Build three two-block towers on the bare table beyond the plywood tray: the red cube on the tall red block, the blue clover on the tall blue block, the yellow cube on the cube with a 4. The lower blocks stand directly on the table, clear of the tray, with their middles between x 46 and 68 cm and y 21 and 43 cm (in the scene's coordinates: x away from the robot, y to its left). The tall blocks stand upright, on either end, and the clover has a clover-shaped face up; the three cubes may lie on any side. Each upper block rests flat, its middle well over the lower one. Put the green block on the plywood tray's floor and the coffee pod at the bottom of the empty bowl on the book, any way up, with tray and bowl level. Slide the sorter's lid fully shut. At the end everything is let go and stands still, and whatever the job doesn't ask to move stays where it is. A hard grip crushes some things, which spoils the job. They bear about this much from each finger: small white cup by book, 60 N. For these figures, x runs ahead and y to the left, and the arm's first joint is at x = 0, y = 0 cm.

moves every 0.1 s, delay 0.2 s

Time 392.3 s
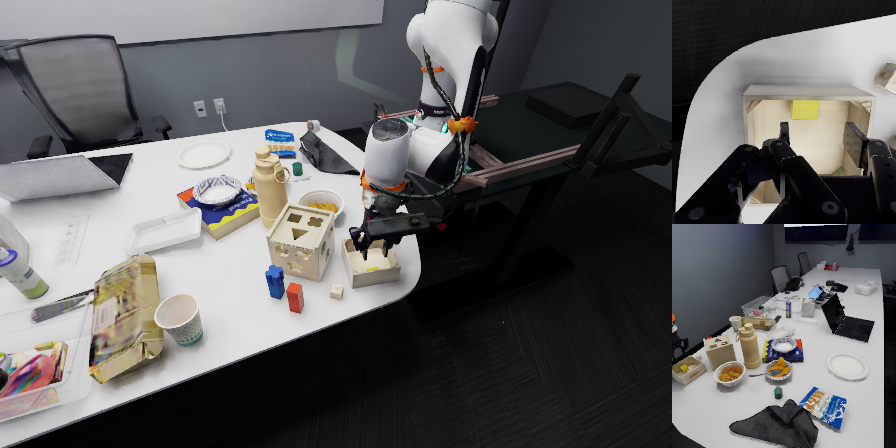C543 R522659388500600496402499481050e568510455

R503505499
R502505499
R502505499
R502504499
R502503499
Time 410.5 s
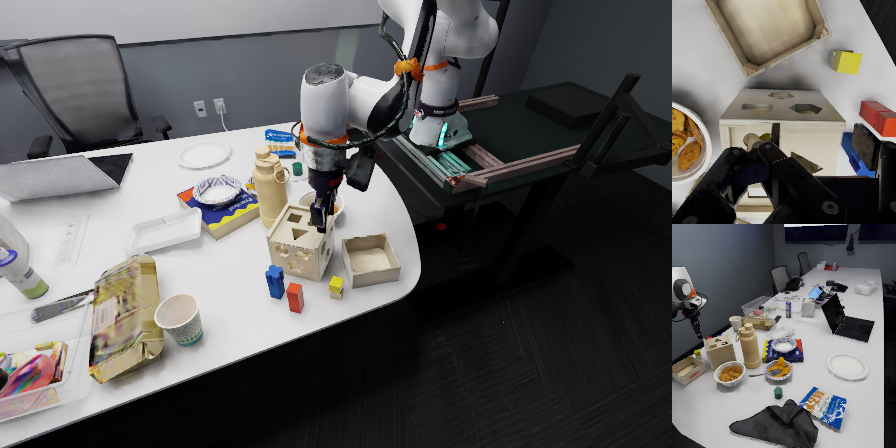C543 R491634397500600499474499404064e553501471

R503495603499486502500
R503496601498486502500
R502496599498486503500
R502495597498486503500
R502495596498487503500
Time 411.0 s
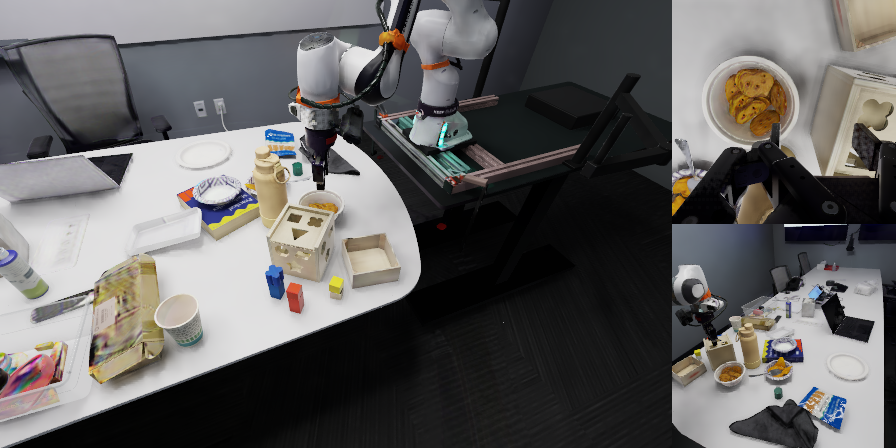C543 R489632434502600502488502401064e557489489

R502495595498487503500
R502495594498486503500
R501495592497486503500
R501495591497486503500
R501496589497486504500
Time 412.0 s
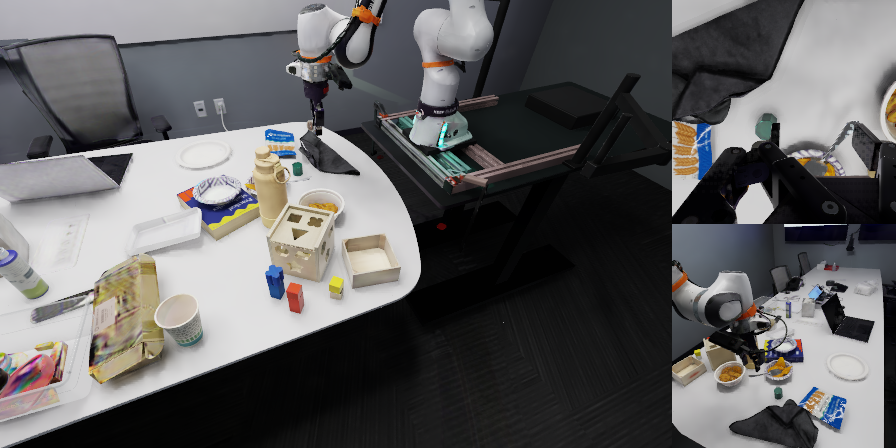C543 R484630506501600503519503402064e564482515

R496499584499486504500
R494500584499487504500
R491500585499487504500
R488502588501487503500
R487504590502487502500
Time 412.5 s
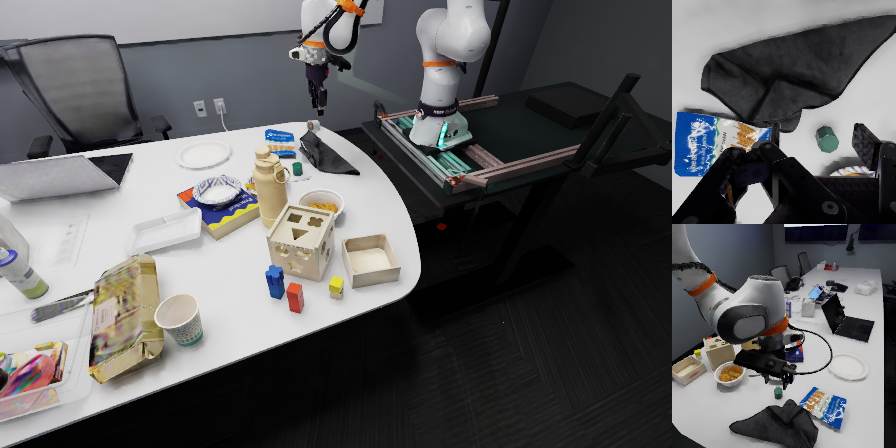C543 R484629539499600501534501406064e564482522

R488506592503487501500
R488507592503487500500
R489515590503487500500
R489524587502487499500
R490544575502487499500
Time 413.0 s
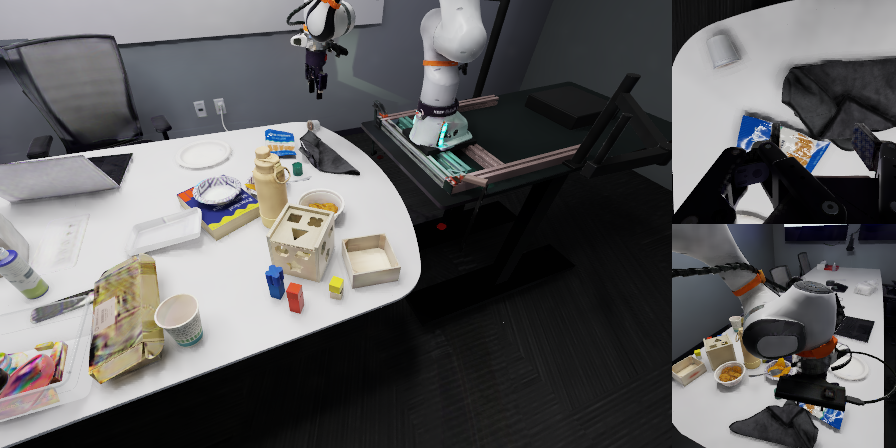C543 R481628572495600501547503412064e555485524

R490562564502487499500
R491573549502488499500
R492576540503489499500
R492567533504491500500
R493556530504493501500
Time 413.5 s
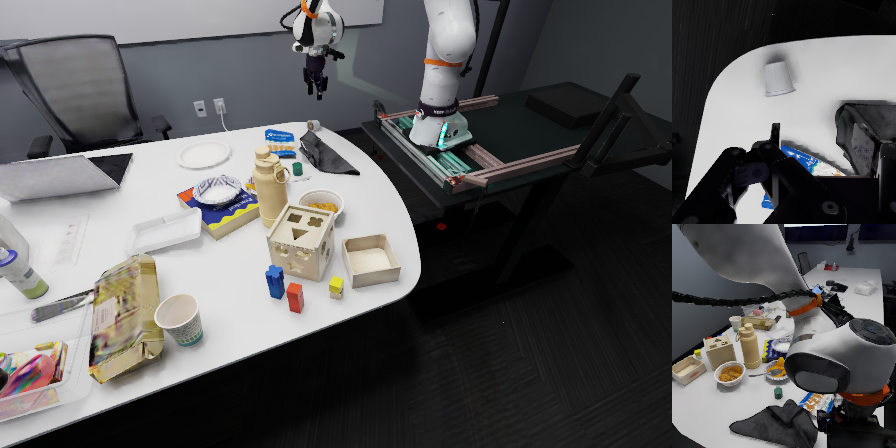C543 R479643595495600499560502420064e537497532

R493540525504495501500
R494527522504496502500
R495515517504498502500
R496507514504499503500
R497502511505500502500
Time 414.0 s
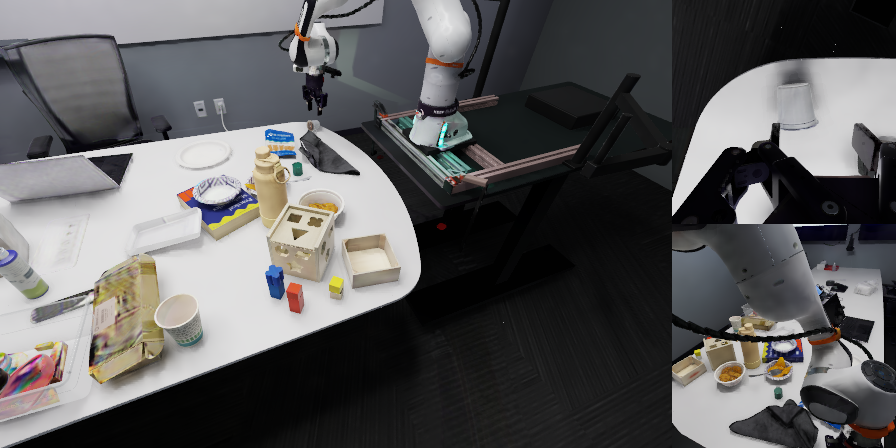C543 R478661602497600498566501425064e526509541

R499501510505500502500
R500501510504500502500
R501501509504500502500
R502501507503500501500
R502501504
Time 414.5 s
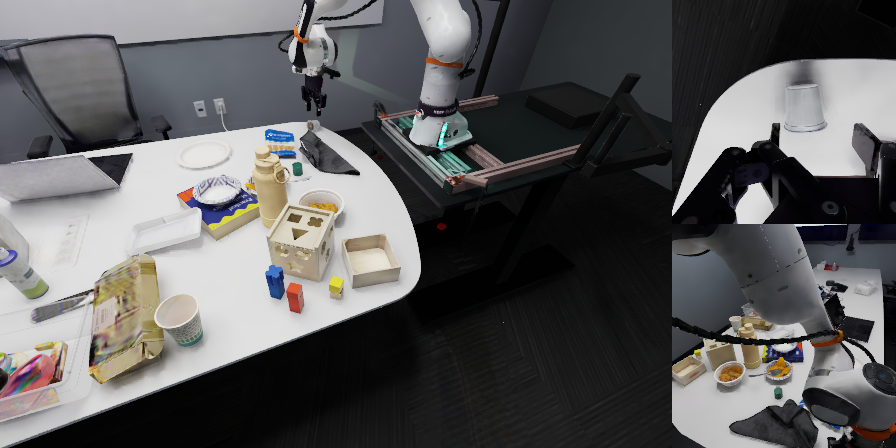C543 R477662603496600500567503426064e525511542

R502501502
hold
hold
hold
hold
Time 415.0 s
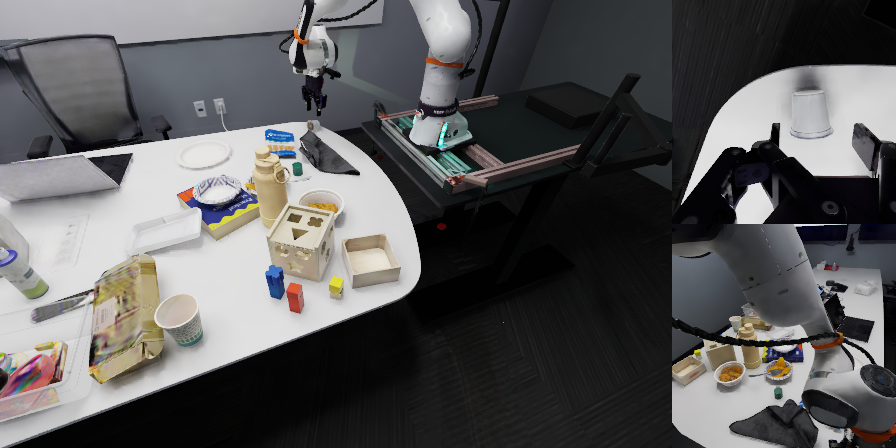C543 R477662605495600502567505426064e524511542

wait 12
R500501500
R499504500499499501500
R499505500
R498508500
R497511500498499501500
R497511500
R497514501
R496515502499499499500
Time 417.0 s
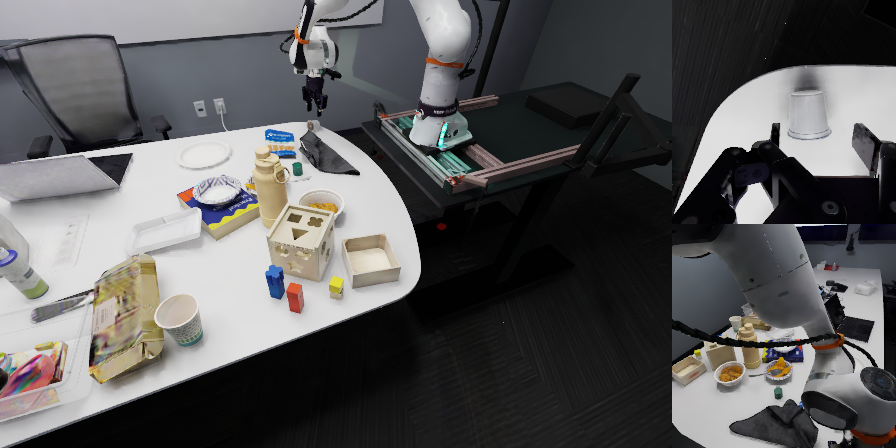C543 R478663604494600501568504426064e524512543

R495515503
R493515503
R493516504500499499500
R493515504
R493516505501499499500
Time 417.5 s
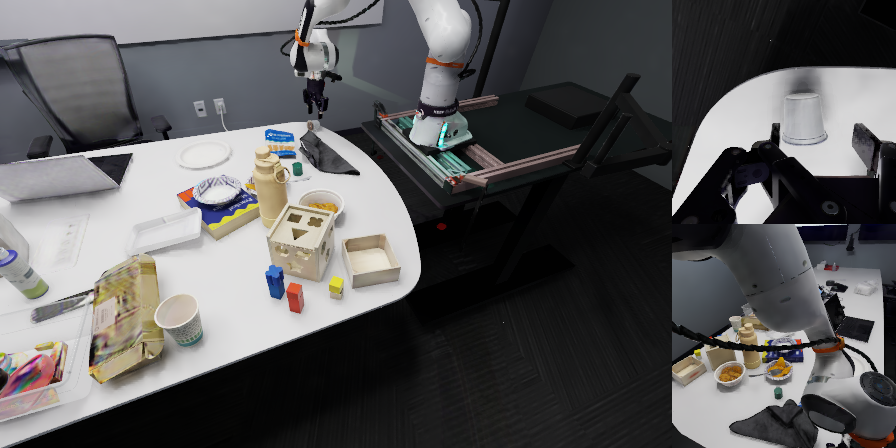C543 R479666604495600499568503427064e524513544

R493517505
R492516505
R493516505501499499500
R493517505
R493516506501499499500
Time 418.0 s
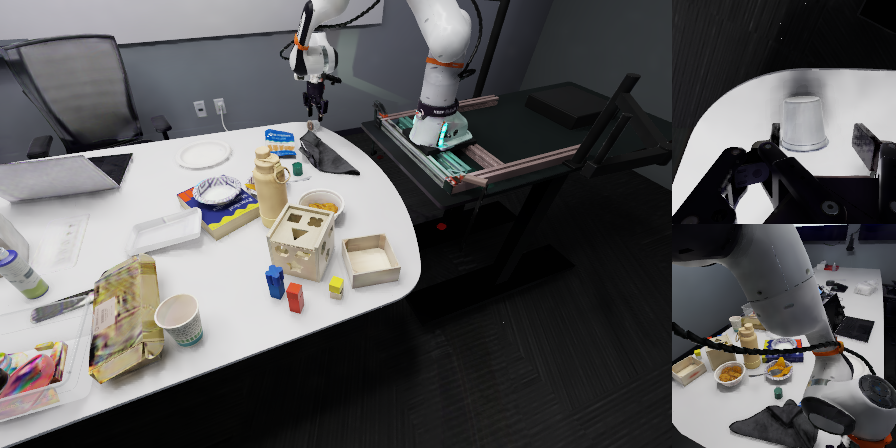C543 R479669603497600500569502427064e522515544

R493516506501499498500
R492517506
R493516505
R493516505501499498500
R493517504
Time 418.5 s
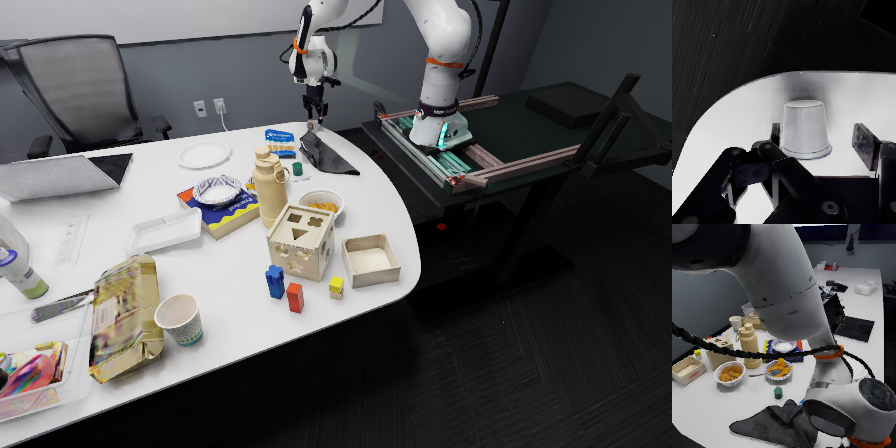C543 R479672604498600500569501428064e521518545

R493516504501498498500
R493515504
R494515504
R494513504
R494511504
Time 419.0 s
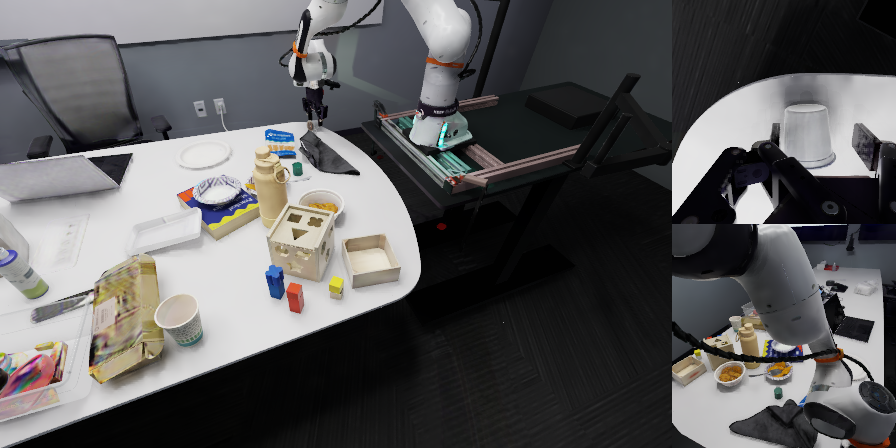C543 R479675604499600500570500429064e519520545

R493509505
R493508505
R494507504
R496505503
R498503502
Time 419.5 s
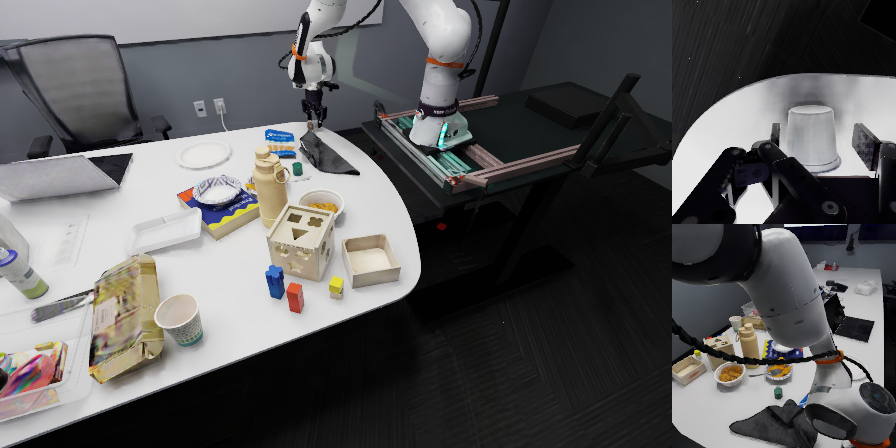C543 R478676604500600500571500430064e518522545

hold
hold
hold
R501498499
R501498499
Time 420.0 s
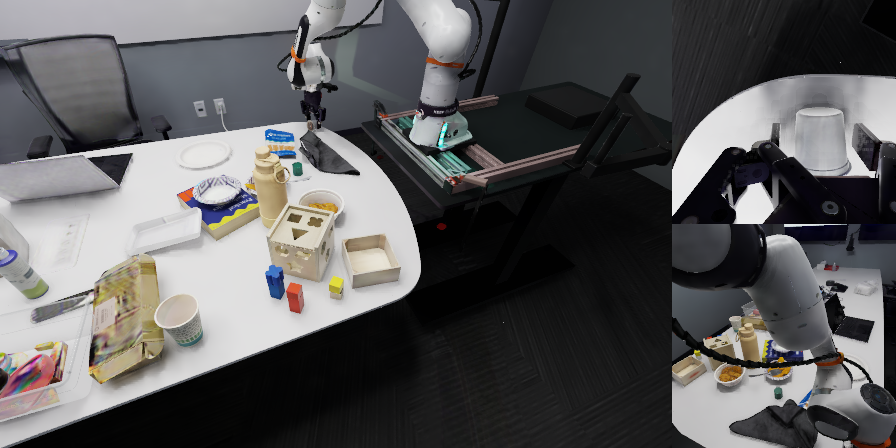C543 R477678605500600501571501429064e518524546

R501498498
R501498498
R501498498
R501498499
R501498499
R501498499
R501498499
R501498499
R501498499
R501498499
R502499499
R502499499
R502500499
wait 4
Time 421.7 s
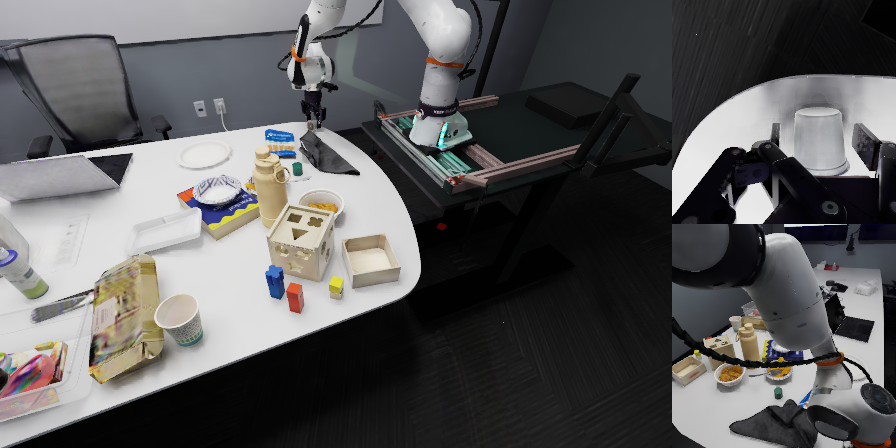C543 R477678605500600500571500429064e518523546

R500500500500500500460
R500500500500500500460
R500500500500500500460
R500500500500500500460
R500500500500500500460
R500501499500500500463
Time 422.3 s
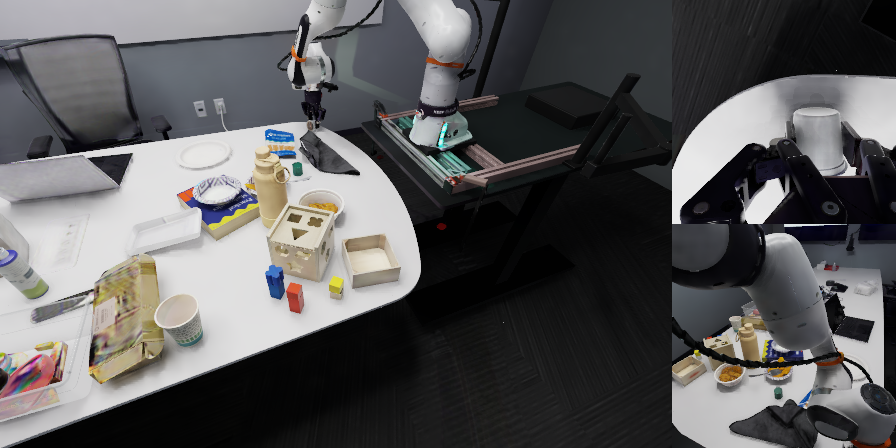C543 R477677605500600500571500429039e518523546

R500501500500500500463
R500500500500500500463
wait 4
R500492500
R500484500
R498472496500501501490
R497461492499501502490
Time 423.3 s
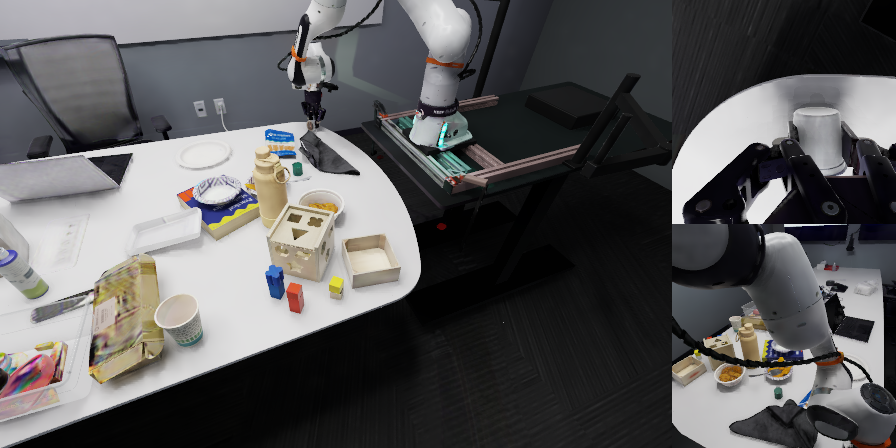C543 R477677605500600501571501429037e518522546

R492448479499499501490
R489439466499498500490
R482437447499497499490
R477440433498496499490
R474454422498495499490
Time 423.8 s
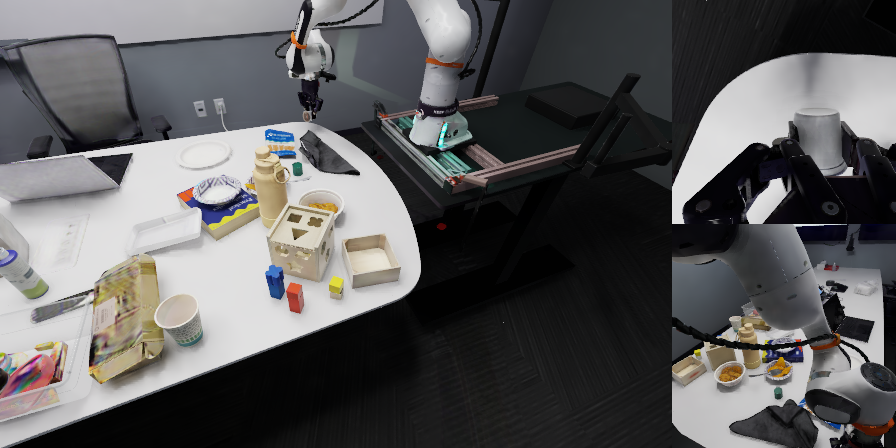C543 R472663601497600502572503430037e523513541

R473468418498495498490
R473483418499496498490
R472492420499496498490
R470498422499496498490
R467499423499496498490
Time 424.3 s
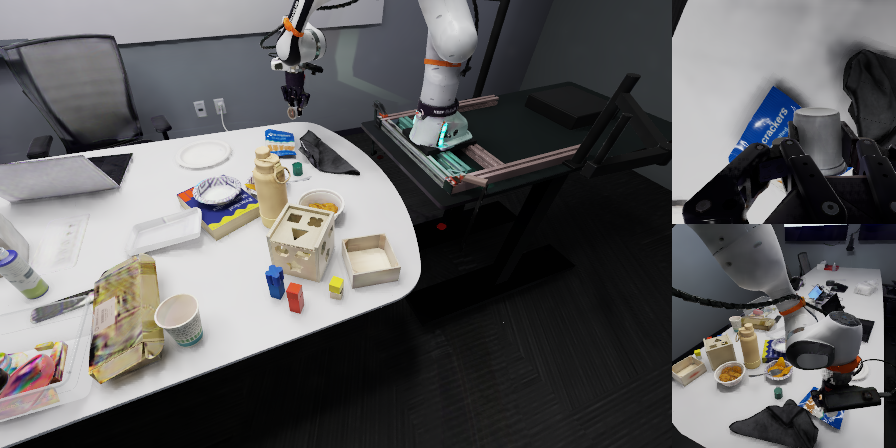C543 R459649572496600500576503436037e529502526

R465499424500496498490
R461499424500496498490
R458500424500496498490
R456502424500496498490
R455505425500496498490
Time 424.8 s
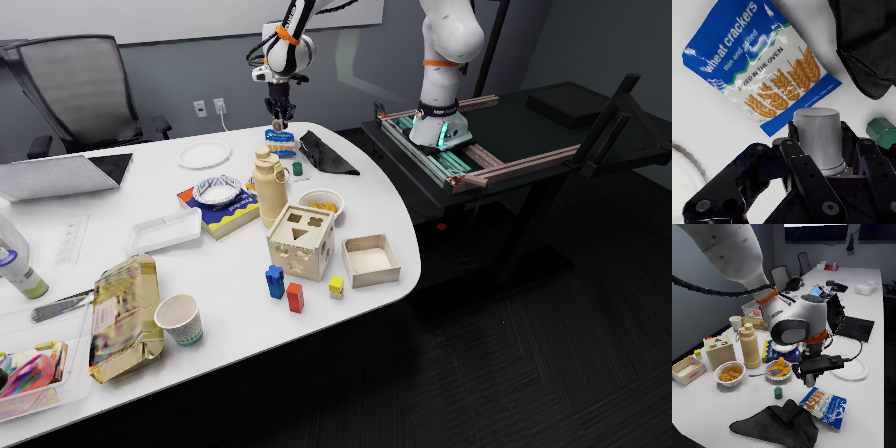C543 R447647541496600499580503441037e528502514

R455508426500496498490
R454509426501495497490
R453510425501495497490
R452510424501495498490
R451510423501496498490
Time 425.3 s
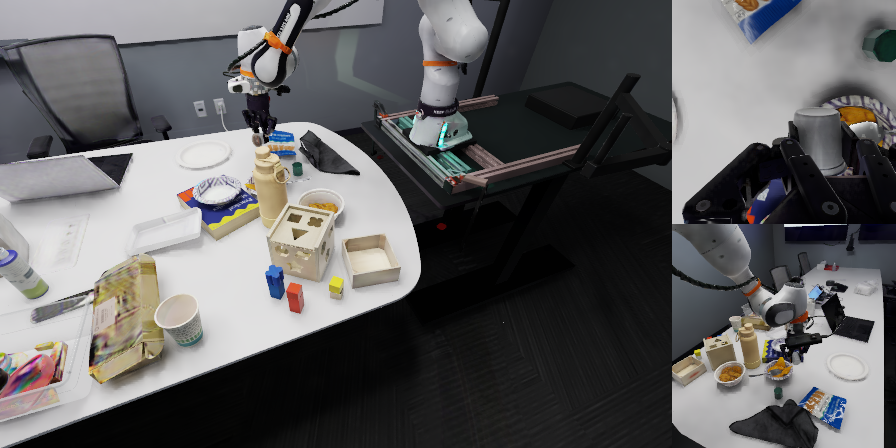C543 R433646511496600497584502446037e525506504

R452511424502496498490
R452511425502496498490
R455512431502496498490
R458513436502496498490
R464515448502496498490
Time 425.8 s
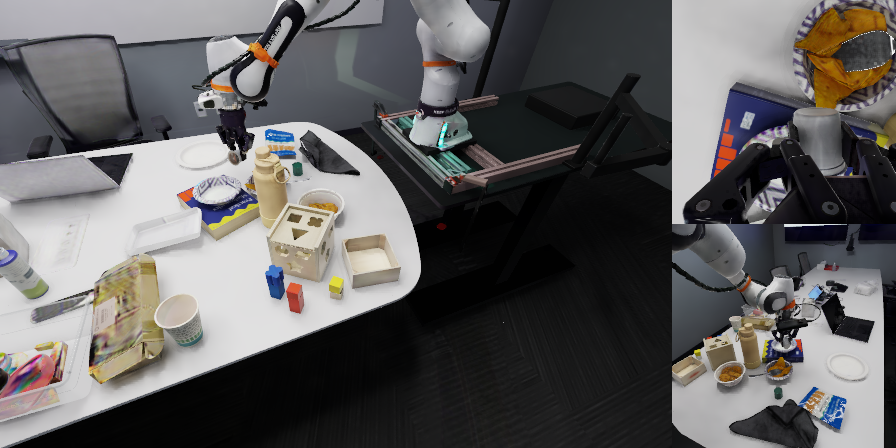C543 R418645482496600496587502451037e520516494

R468517457502497498490
R475518469502498498490
R481518478502498498490
R487515486502499498490
R491512491
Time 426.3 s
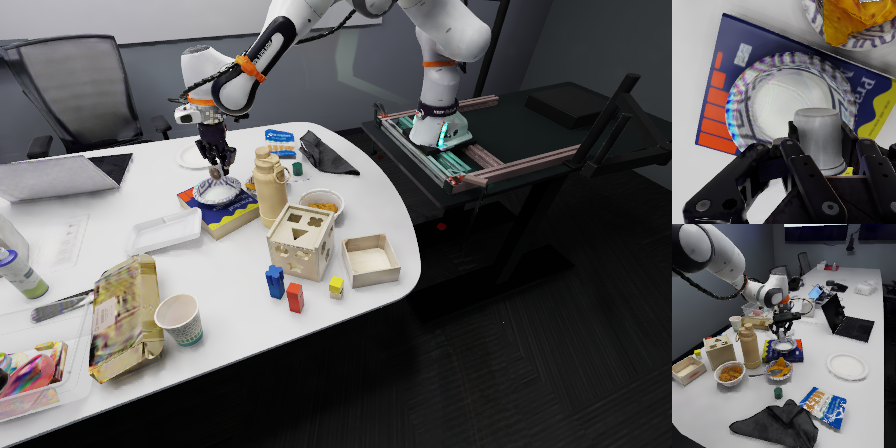C543 R408648466496600496589502455037e515527489

R494509493
R496507495
R497506495
R497506496
R496506496
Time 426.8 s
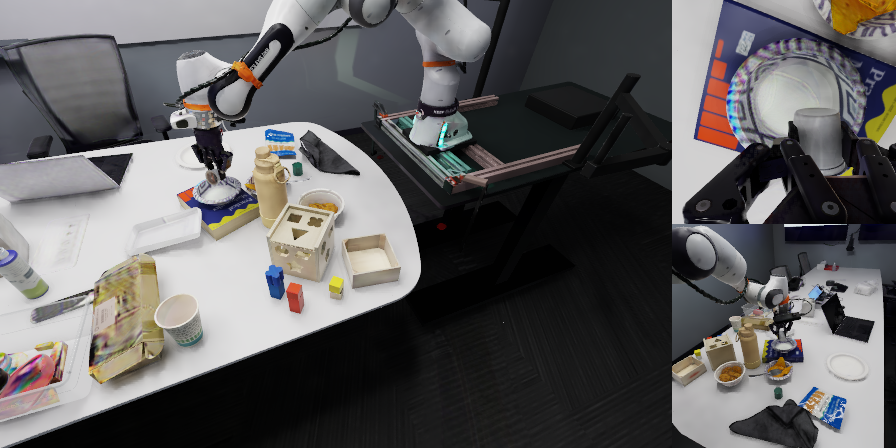C543 R406650464496600496589502455037e514532488

R495503497
R495500498
R497498499
R499497500
R500498500
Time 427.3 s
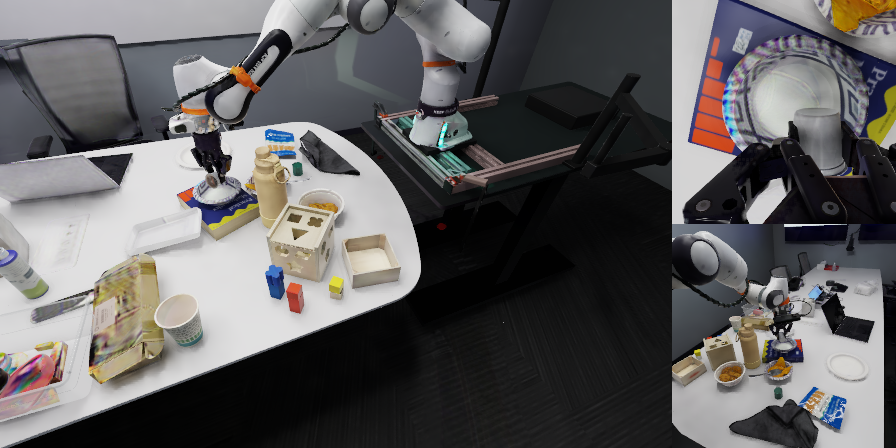C543 R406652463498600498589501455037e513535487

hold
R502500501
R502500501
R502500500
R502500500
R502500500
R502500500
R502500500
R502500500
R502500500
R502500500
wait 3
R501498499
R501498499
R499502501
R497505503500499500490
R495509505
R493512507
R492516508501499500490
R490518507
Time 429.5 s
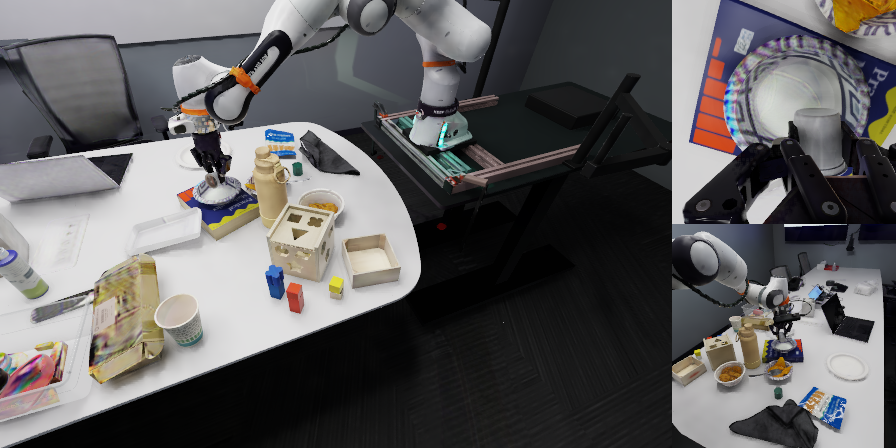C543 R406652463498600498589501455037e513535487

R489520505501498500490
R488520503
R487520501501497501490
R487520501501497501490
R487516500501497501490
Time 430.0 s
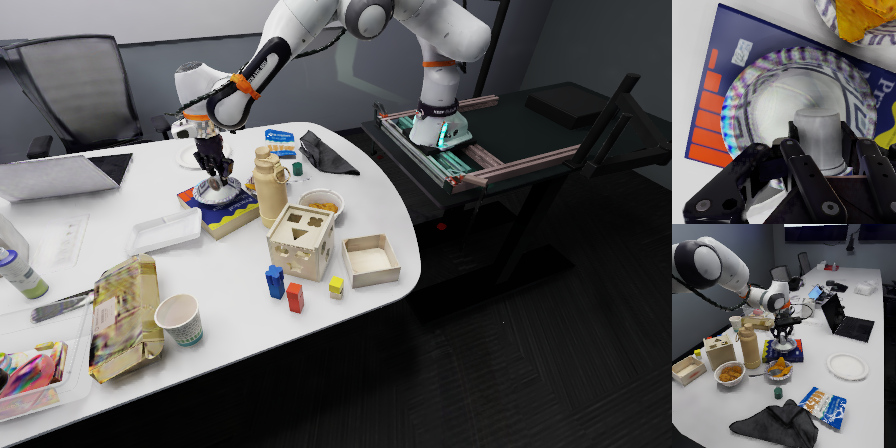C543 R406657465500600499589500455037e512538487

R488515501500497501490
R488514501
R488514501
R488514501
R488513500500497501490
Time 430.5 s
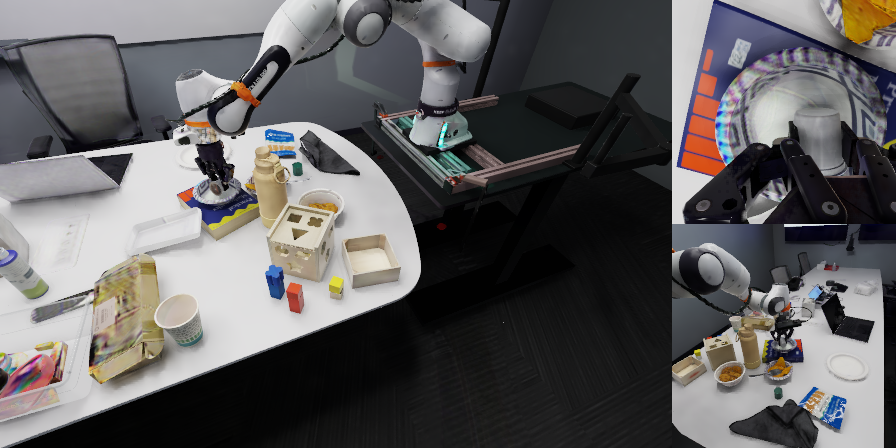C543 R406661465500600500589500455037e511541487

R488511499
R489509499
R489507500
R490506500
R490505500
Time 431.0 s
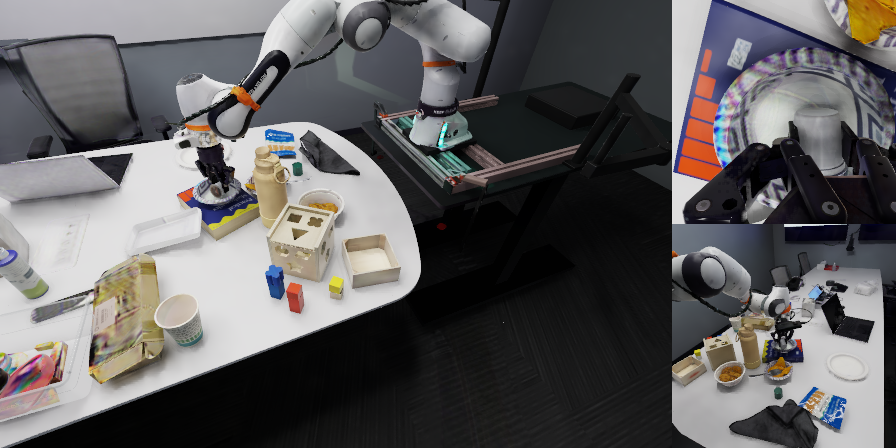C543 R406663465500600501590500456037e510544487

R490505500
R491505500
R492503499
R495500498
R497498498
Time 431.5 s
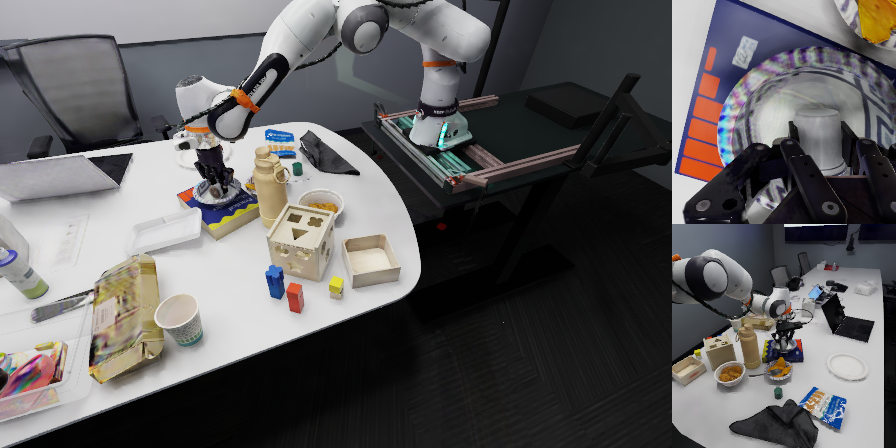C543 R404665466500600501590500457037e509546488

R500497498
R501498499
R502499500
R502500501
R502500501
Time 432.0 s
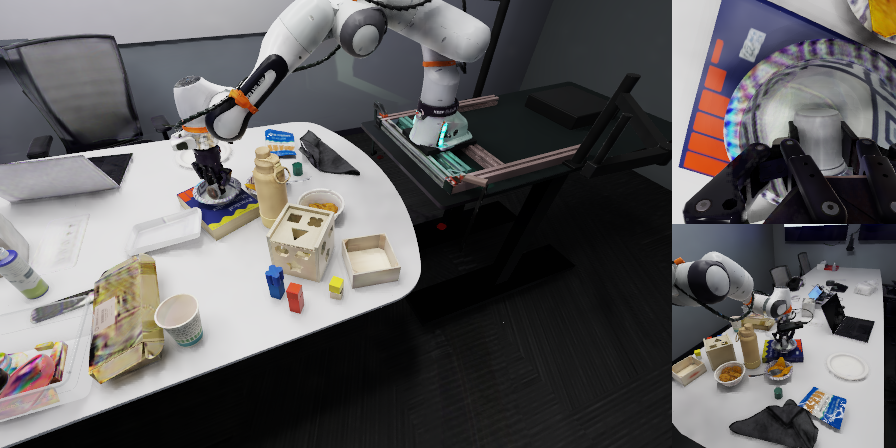C543 R403665465499600500591501458037e509547488

R502500501
R502500501
R502500501
R502500501
R502500501
R502499501
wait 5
R500498500
R500498500500500500519
R500498500500500500519
R501499500500500500519
R501499500500500500512
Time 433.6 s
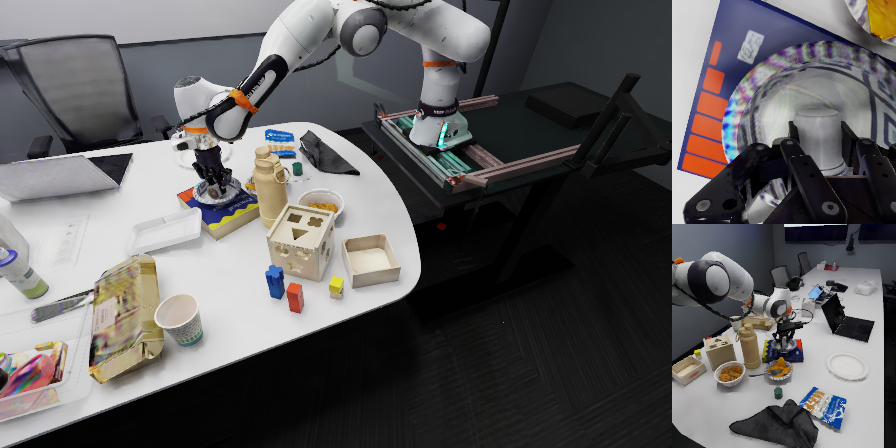C543 R403665465500600500591500458041e509547488

hold
hold
hold
hold
hold
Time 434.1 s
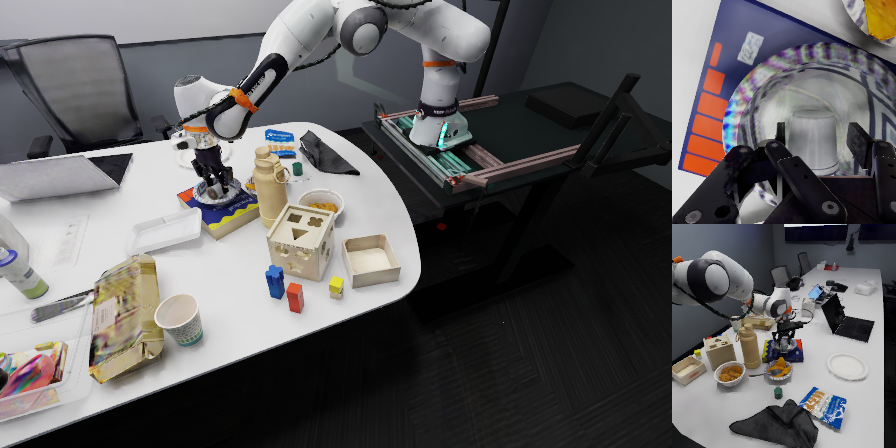C543 R403664465500600500591500458056e509546488

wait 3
R499493500
R499485500500501501500
R499474500499501501500
R500465501499502502500
R507467506499502501510
R514472510499502501510
R528483522499503501508
R540492531499504501500
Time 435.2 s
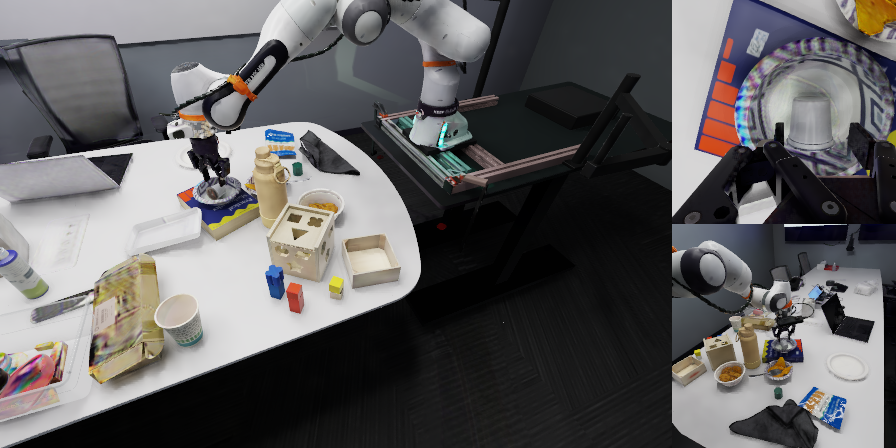C543 R403655465498600499590501457062e511539489

R556498543499505501500
R567498550499506501500
R574496555498506501500
R578493556497507501500
R579491557497507501500
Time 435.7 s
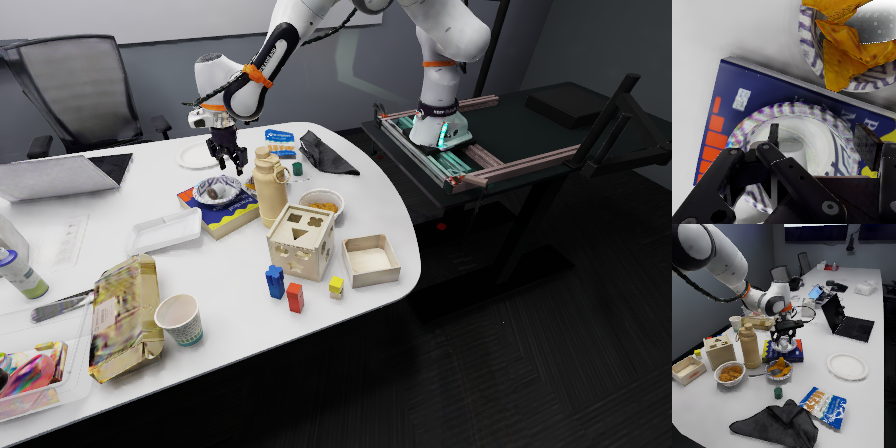C543 R416654478497600500588503452066e516524492

R578490556497507501500
R575491554497507502500
R571492551496507502500
R562498544496506502500
R554504538497506503500
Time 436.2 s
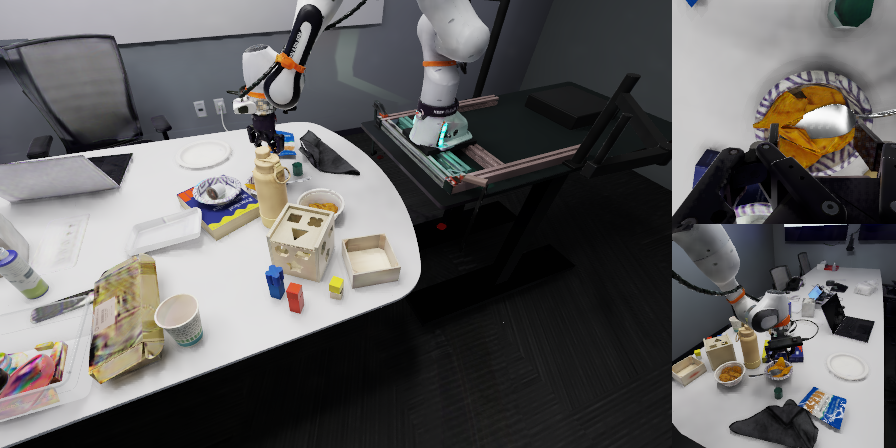C543 R444654499497600499584502446066e526507499

R539511529498505503500
R527516521498504503500
R514516512498503503500
R504514507498503502500
R496510504499502502500
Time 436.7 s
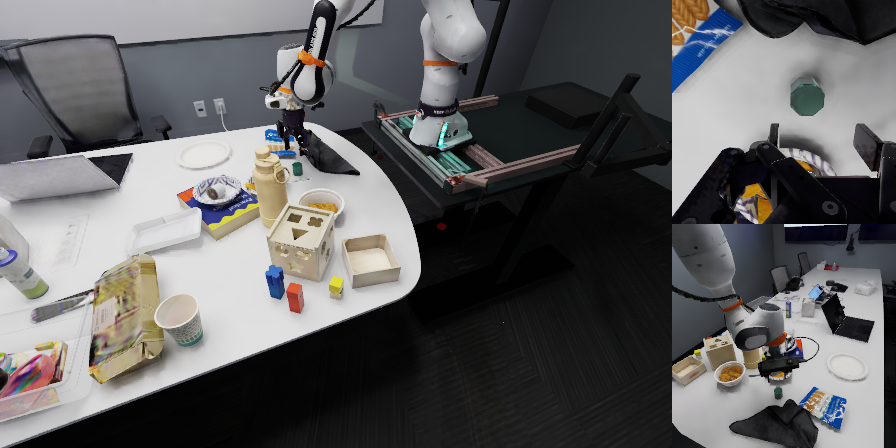C543 R464658512496600497581501441066e530500507

R492507502
R490506501
R490505501
R490505501
R490505502
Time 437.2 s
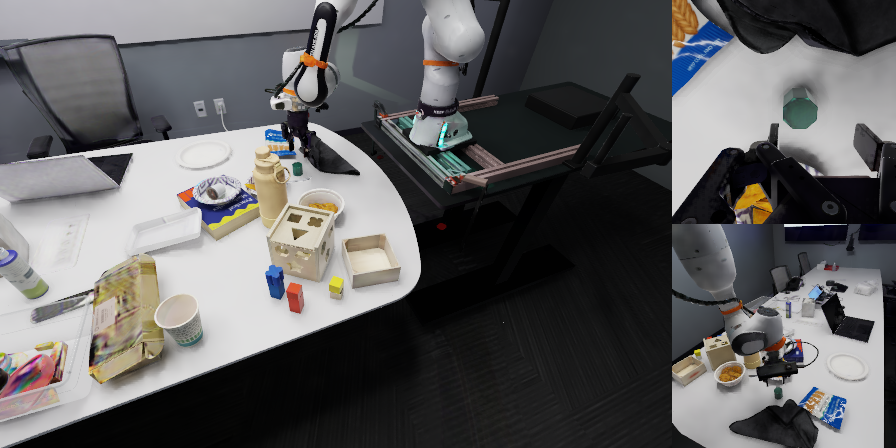C543 R466660513496600496580501441066e530501509

R491505502
R492504501
R493503500
R495502500
R497500499
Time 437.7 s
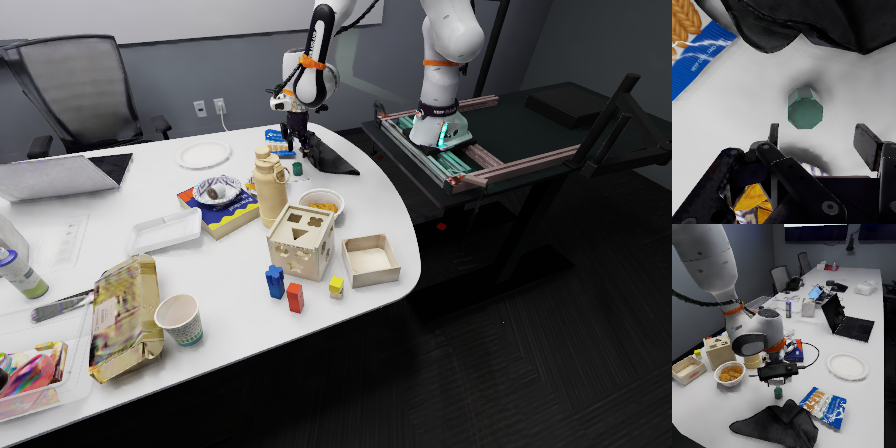C543 R465661514495600496580502440066e529502510

hold
hold
hold
hold
hold
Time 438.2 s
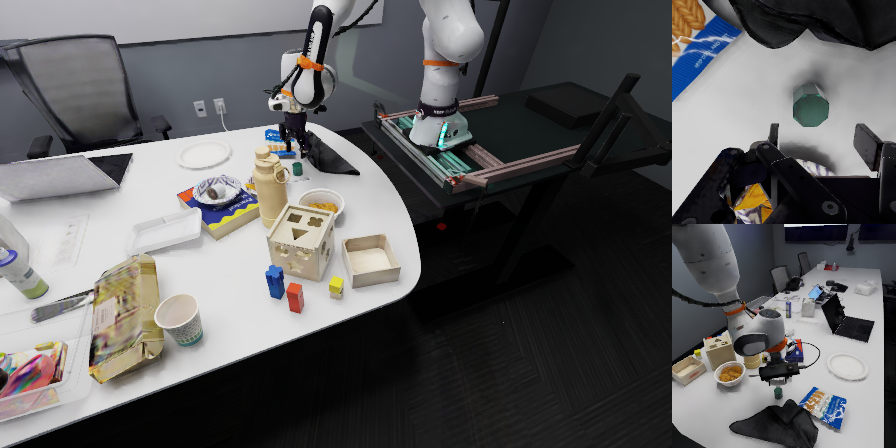C543 R463661514494600496580502439066e528503510

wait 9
R501502500
R501505500
R501507500
R501510500501500499500
R501512501
R501513501501499498500
R499515501
R497515501
R496515501
R494516501502499499500
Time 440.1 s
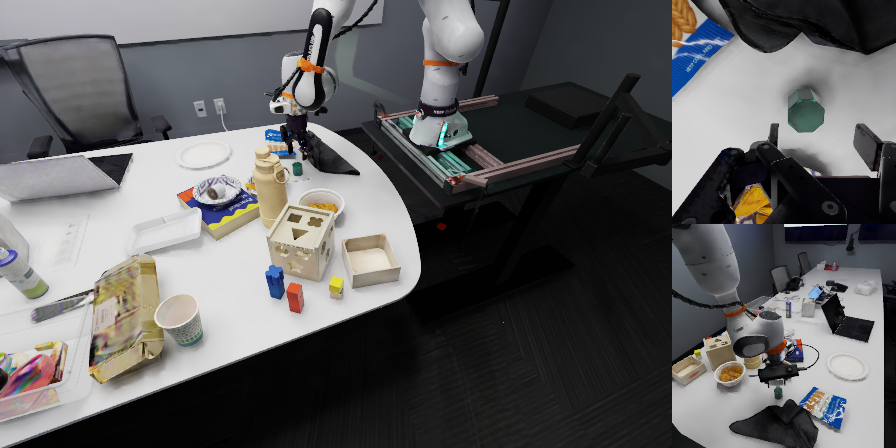C543 R465663514496600496580501440066e527504509

R494516501
R493516501
R494516503
R493516504502499499500
R493516504
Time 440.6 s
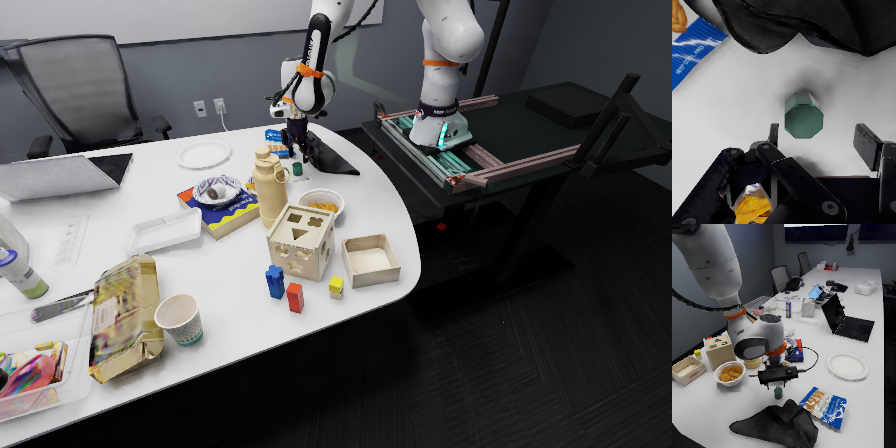C543 R465666513497600497580500440066e525506509

R493516504
R493517504503499499500
R494516503503499499500
R494516503503499499500
R494516503
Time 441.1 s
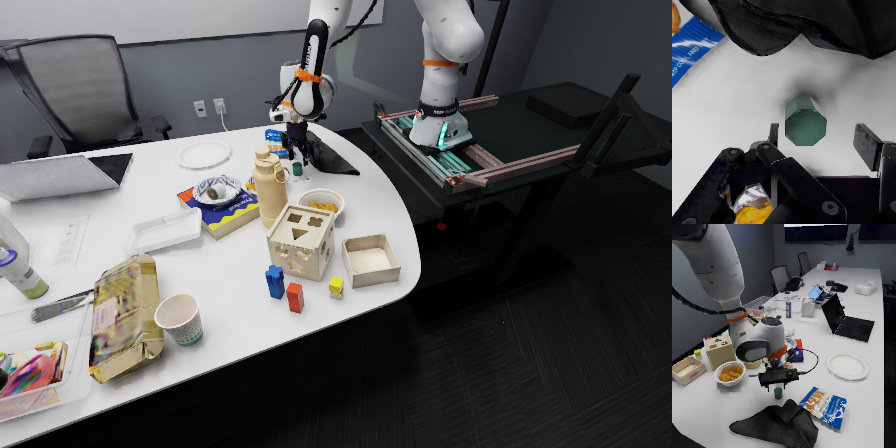C543 R465670513499600497580499441066e523508508

R494515504
R494515504
R494515504502500499500
R493513504
R493511504
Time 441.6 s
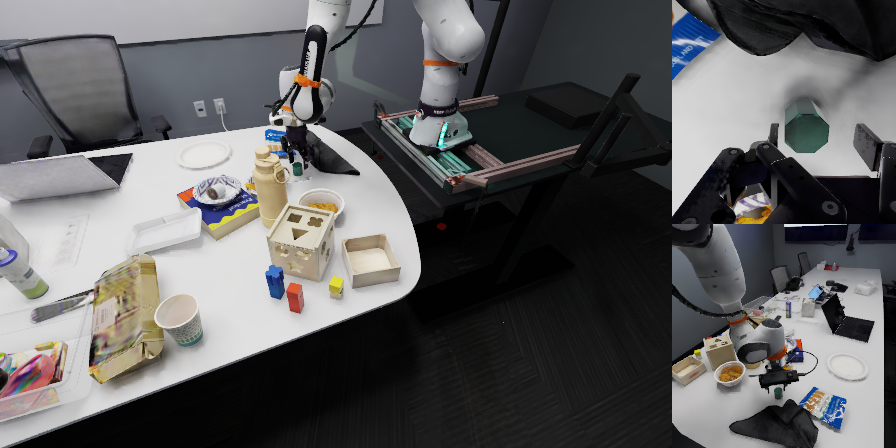C543 R465673513500600498581499442066e521511507

R494509504
R495507504
R495506504
R496506503
R497505502
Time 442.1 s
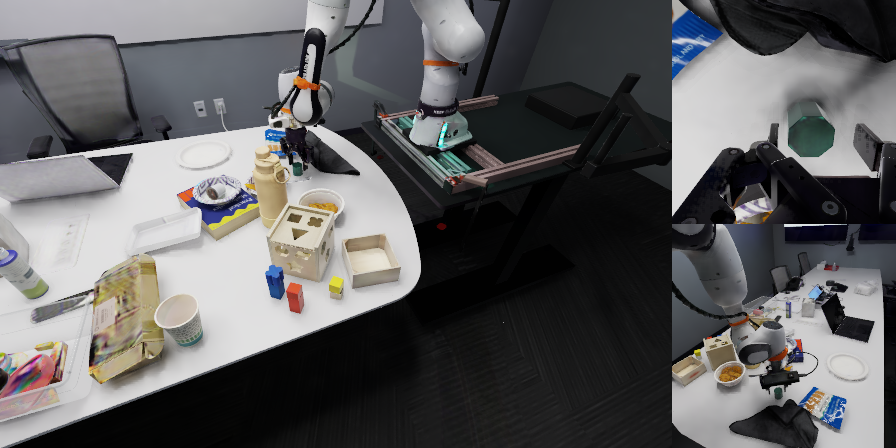C543 R465674514500600499581499442066e520512507

R499503500
hold
hold
hold
hold
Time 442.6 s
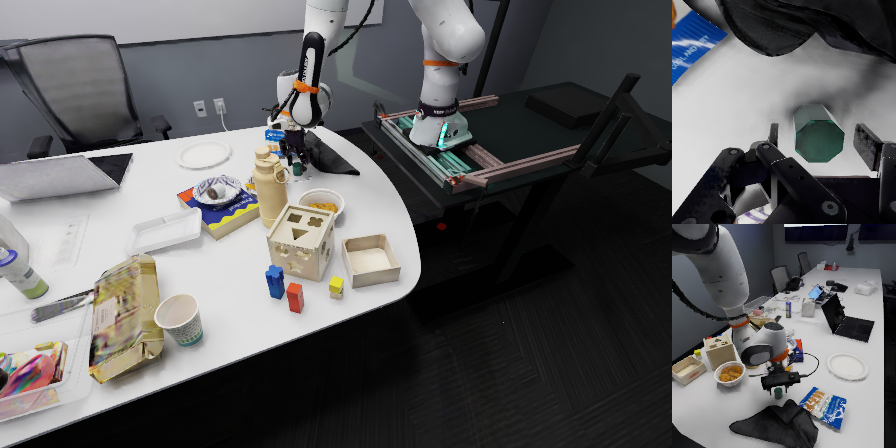C543 R464676514501600500581499441066e518514506

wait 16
R502500500500500500460
R501500500500500500460
R500500500500500500460
R500500500500500500460
R500500500500500500460
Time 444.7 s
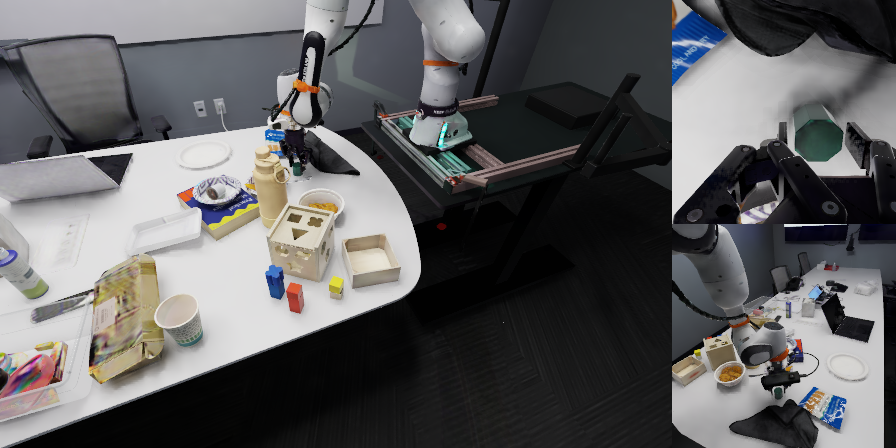C543 R464676514501600500581499441049e519513506

R500500500500500500463
R500500500500500500463
R500500500500500500463
hold
hold
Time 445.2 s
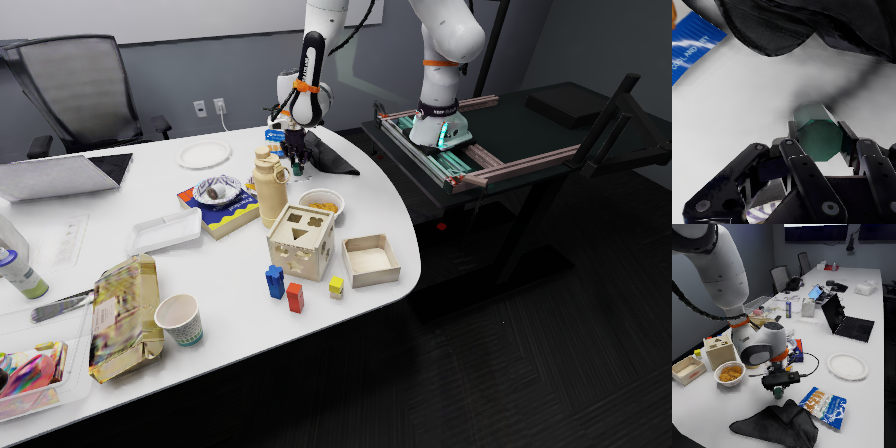C543 R464675514501600500581499441038e519513507

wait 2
R500491500500500501490
R500482500
R500470500500500503490
R500460500499500504490
R502455499499501505490
R504452498498501505490
R514458490499501504490
R523464482
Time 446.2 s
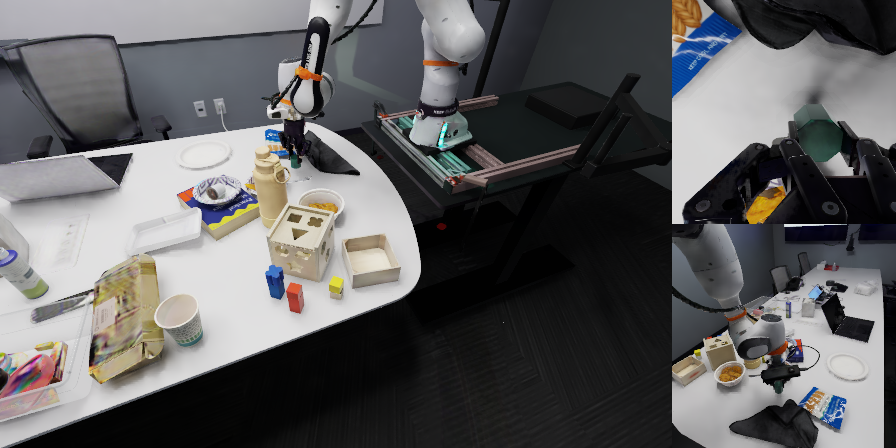C543 R463665514496600499581503441038e525506507

R539467466499500500490
R550468453
R559467443
R563464438
R563466434499500500490
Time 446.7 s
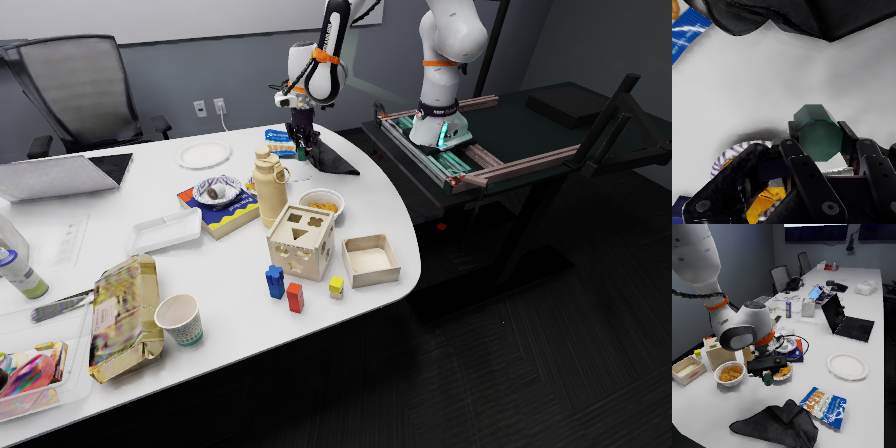C543 R472653504494600497581503441038e538495505

R561469432
R557476428
R553483426498501500490
R548489423
R543494421498501499490
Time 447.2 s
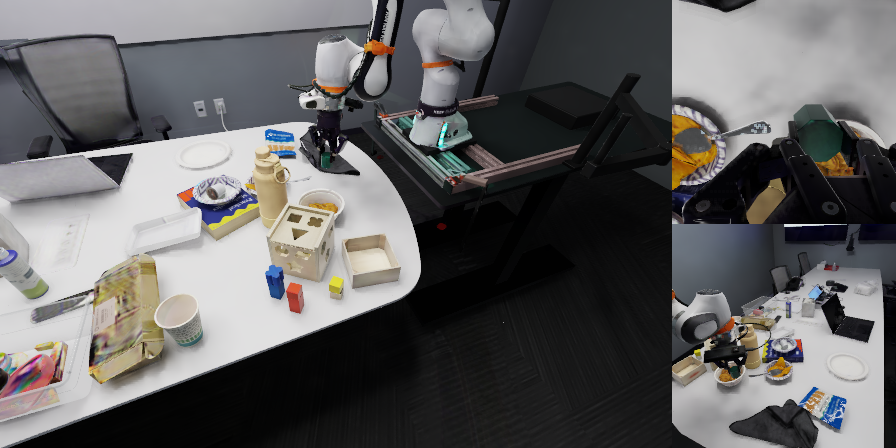C543 R495644477495600497582502442038e556486501

R540498419
R539500417
R532506413499501498490
R527512410
R519523409
